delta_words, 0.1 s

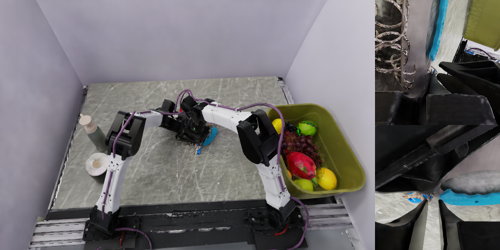R 44 846 487, -14 98 10, 62 1 79, 16. L 22 857 502, 90 41 -15, 41 -91 -5, 2. Camera 881, -1 82 57, 100 2 0

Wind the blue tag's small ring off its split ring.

R open 1 L left 2 up 2 away 2 tipaway 0 close 2
